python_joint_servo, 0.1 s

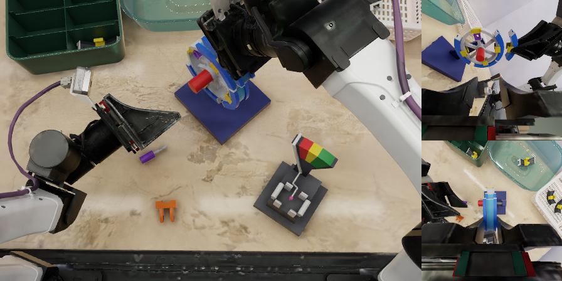R joints 39 102 111 -57 -2 -4, 344 -21 268, 48 45 -75, 69 -72 1, 30. L joints -21 85 14 75 29 -68, 280 79 175, 64 -77 6, -34 -22 91, 54. Camera -2 -2 848, 33 1 -94, 1 -100 -1
right.servo_j([0.678, 1.782, 1.941, -1.000, -0.044, -0.071])
right.gripper.move(0.030)
left.servo_j([-0.361, 1.479, 0.249, 1.311, 0.513, -1.186])
left.gripper.move(0.054)

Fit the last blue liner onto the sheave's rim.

right.servo_j([0.675, 1.779, 1.943, -0.994, -0.046, -0.065])
right.gripper.move(0.016)
left.servo_j([-0.382, 1.547, 0.316, 1.275, 0.448, -1.241])
